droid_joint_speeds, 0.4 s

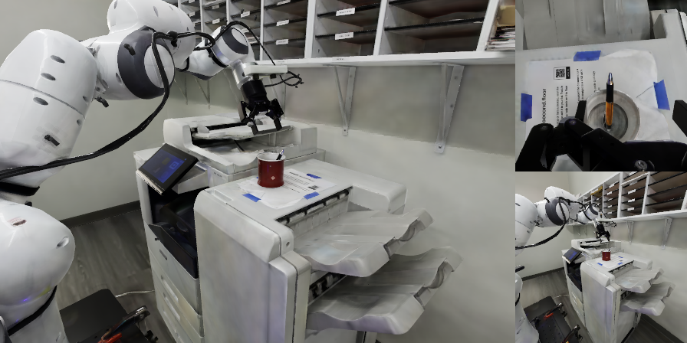R joints 21 36 -4 -56 -28 76 -63, 661 68 176, -11 -56 -82, -97 23 -2, 87. Camera 10 -454 347, 71 62 -34, 66 -75 1

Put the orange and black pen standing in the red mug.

[0.00, 0.00, 0.00, 0.00, 0.01, 0.00, 0.00, 0.00]
